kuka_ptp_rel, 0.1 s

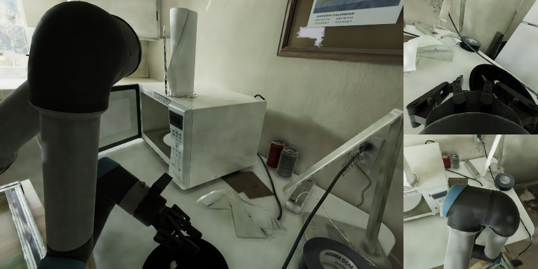R joints -212 -38 138 -250 -109 -8, 466 -231 51, 51 -71 -47, -67 -68 29, 46. Camera 251 -500 471, 58 72 -38, 80 -60 7

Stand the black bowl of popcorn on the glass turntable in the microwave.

PTP_REL {A1 -0.02, A2 -0.06, A3 0.01, A4 0.10, A5 0.03, A6 0.01}
GRIP(6.1)
